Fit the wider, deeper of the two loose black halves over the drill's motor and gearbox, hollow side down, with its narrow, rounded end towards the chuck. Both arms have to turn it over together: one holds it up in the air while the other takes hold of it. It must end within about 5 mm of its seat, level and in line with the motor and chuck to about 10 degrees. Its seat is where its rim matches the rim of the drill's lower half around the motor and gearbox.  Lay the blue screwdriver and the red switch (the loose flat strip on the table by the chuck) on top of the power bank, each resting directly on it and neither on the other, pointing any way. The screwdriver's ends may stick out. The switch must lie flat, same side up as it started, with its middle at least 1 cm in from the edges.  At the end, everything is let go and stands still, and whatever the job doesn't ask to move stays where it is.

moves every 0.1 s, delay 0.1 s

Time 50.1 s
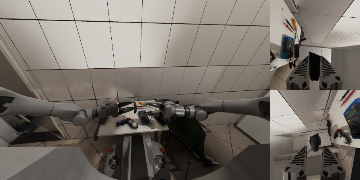C530 R518600357401502512500599487071e623553288 L501601368593503537499400510046e395528300 E500530

hold
R486499502
R475499504499500500500
R473498502498499500500
R480499501
R483498500
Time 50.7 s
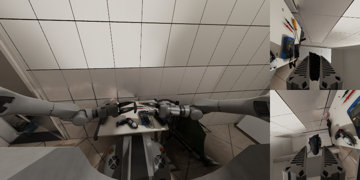C530 R510601359401502513500599485071e622554290 L501601368593503537499400510046e395528300 E500530

R485498501
R487498501
R489498501
R490498500
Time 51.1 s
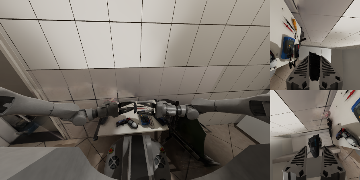C530 R505601359401502513501599485071e621554291 L501601368593503537499400510046e395528300 E500530

R491498500
R492499500
R494499500
R495499500
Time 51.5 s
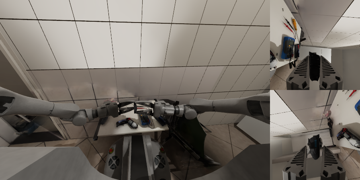C530 R502601359401502512501599485071e620555292 L501601368593503537499400510046e395528300 E500530

R494499500
R495499499
R497498499
R499498499
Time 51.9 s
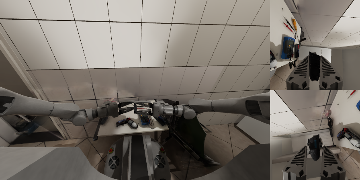C530 R501601360401502512501599485071e620555292 L501601368593503537499400510046e395528300 E500530

hold
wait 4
R500499501500500500495
R500499501500500500495
R500499500500500500492
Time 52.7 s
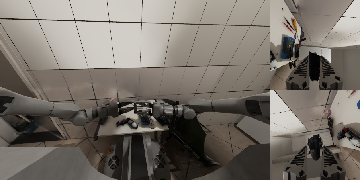C530 R501601359401502512500599485068e620555292 L501601368593503537499400510046e395528300 E500530

R500500500500500500492
R500500500500500500492
R500499500500500500492
R500499500500500500492
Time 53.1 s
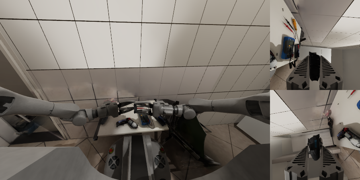C530 R501601359401502512501599485055e620555292 L501601368593503537499400510046e395528300 E500530

R500500500500500500492
R500500500500500500492
R500500500500500500492
R500500499500499500492
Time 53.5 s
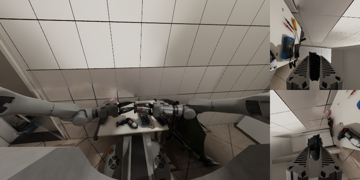C530 R501601359401502512501599485043e620555292 L501601368593503537499400509046e395528300 E500530

R500500500500499500495
R500500500501500500495
R500500500501500500506
hold
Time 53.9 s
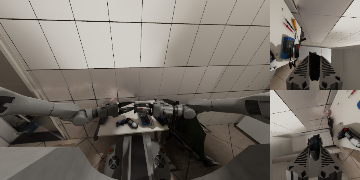C530 R501600359401502512501599485042e619555293 L501601368593503537499400509046e395528300 E500530

hold
hold
L500500500500500500527
L500500500500500500527
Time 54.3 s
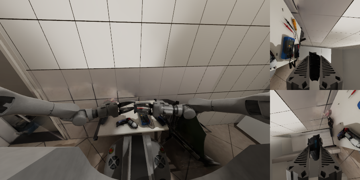C530 R501600359401502512501599485042e619555293 L501601368593503537499400509051e395528300 E500530

L500500500500500500516
hold
hold
hold
